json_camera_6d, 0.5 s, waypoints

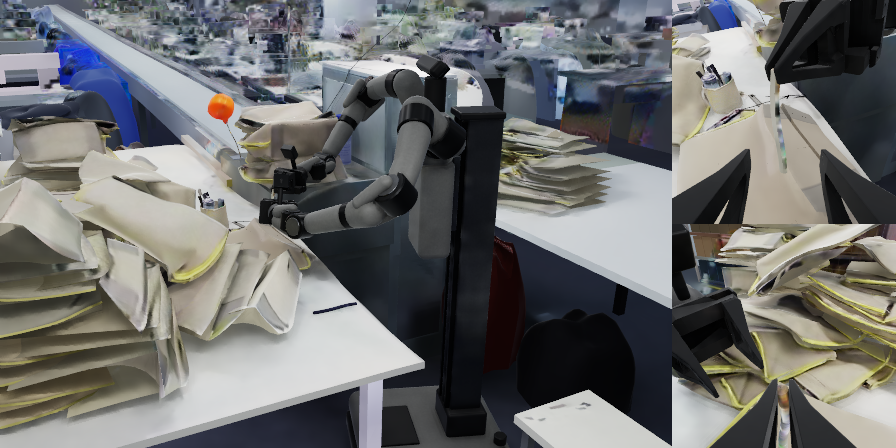R -181 -102 1980, -51 39 -76, -86 -17 49, 7. L -171 -47 1921, -15 -20 97, 98 7 16, 44. Camera 812, 0 -94 -34
{"right": {"position": [-0.181, -0.102, 1.980], "rotation": [-0.060, -0.903, -0.425, -0.855, -0.173, 0.488], "gripper": 0.007}, "left": {"position": [-0.171, -0.047, 1.921], "rotation": [0.105, -0.977, -0.183, 0.983, 0.075, 0.165], "gripper": 0.044}}

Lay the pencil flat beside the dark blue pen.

{"right": {"position": [-0.174, -0.101, 1.971], "rotation": [-0.040, -0.908, -0.418, -0.868, -0.176, 0.465], "gripper": 0.000}, "left": {"position": [-0.172, -0.042, 1.929], "rotation": [0.098, -0.981, -0.169, 0.984, 0.069, 0.166], "gripper": 0.044}}
